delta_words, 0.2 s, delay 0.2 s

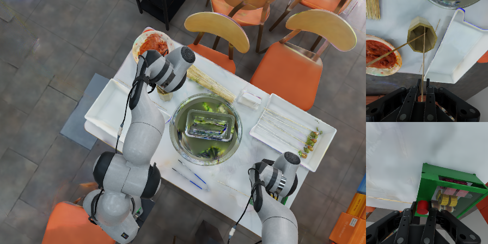R 397 1395 -167, -12 86 -49, 97 0 -23, 33. L -169 1239 384, -52 85 0, -23 -14 -96, 16. Camera 1475, 0 99 14, 100 0 0

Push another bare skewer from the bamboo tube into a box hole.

R down 8 near 4 ccw 1 close 1 L left 1 close 16
